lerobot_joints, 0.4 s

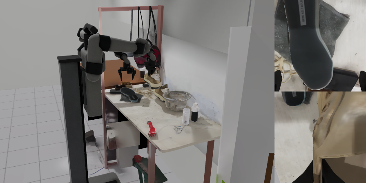R joints -80 -7 -68 -64 32 65 -53, 457 158 249, -5 22 -97, 98 -15 -9, 7. L joints -44 93 -54 -120 -6 10 -64, 352 363 172, -1 0 -100, -99 12 1, 88. Camera -363 -1632 837, 35 87 -34, 93 -37 0
{"right_j1.pos": -79.7, "right_j2.pos": -7.4, "right_j3.pos": -67.7, "right_j4.pos": -64.1, "right_j5.pos": 32.4, "right_j6.pos": 64.7, "right_j7.pos": -53.1, "right_grip.pos": 7, "left_j1.pos": -43.7, "left_j2.pos": 93.0, "left_j3.pos": -54.4, "left_j4.pos": -120.3, "left_j5.pos": -5.9, "left_j6.pos": 10.4, "left_j7.pos": -63.6, "left_grip.pos": 98}

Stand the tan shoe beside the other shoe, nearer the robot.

{"right_j1.pos": -75.3, "right_j2.pos": -8.8, "right_j3.pos": -69.0, "right_j4.pos": -62.2, "right_j5.pos": 31.3, "right_j6.pos": 62.9, "right_j7.pos": -50.1, "right_grip.pos": 0, "left_j1.pos": -43.7, "left_j2.pos": 93.0, "left_j3.pos": -54.4, "left_j4.pos": -120.3, "left_j5.pos": -5.9, "left_j6.pos": 10.4, "left_j7.pos": -63.6, "left_grip.pos": 100}
